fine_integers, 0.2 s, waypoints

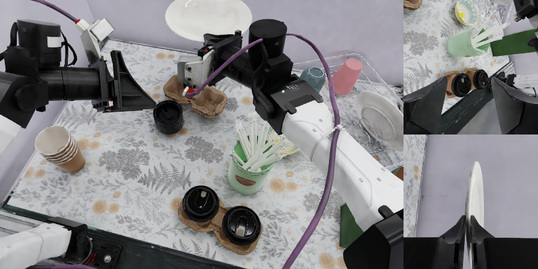R 439 83 352, 48 86 -16, 25 4 97, 5. L 270 172 319, 56 -70 -44, -28 -66 69, 61. Camera -31 -23 750, 51 13 -85, 24 -97 0
43927,8328,35197,7747,21129,18982,467,26957,17161,31902,21372,-112,8400,6121

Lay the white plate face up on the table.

43931,8316,35170,7762,21138,18966,0,30459,17925,33618,20327,1416,8149,5632
